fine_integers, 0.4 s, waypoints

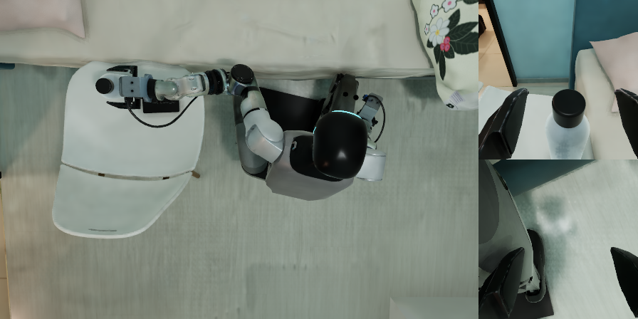R 145 -217 270, 43 -11 -90, -21 -98 2, 78. L 45 563 732, -18 98 -14, 98 18 0, 77. Camera 95 219 1898, -14 -3 -99, 22 -97 -1
14546,-21665,26967,29830,-3190,6871,7800,4451,56278,73198,-11686,-13930,-10153,7706

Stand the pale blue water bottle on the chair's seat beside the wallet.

14551,-21677,26969,29828,-3203,6872,7800,4834,55359,74304,-11876,-14065,-10075,7794
